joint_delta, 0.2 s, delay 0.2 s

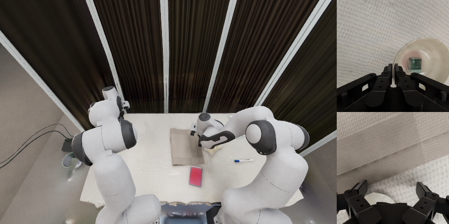R joints -28 29 35 -132 -50 150 -66, 503 -162 20, 5 -10 -99, 93 -35 8, 85. L joints 15 25 3 -104 -3 121 41, 580 432 147, -13 -6 -99, -91 -39 15, 4. Camera -63 73 1067, 64 2 -77, -1 -100 -3

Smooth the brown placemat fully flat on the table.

R518525485525486499517499 L500500500500500500500496
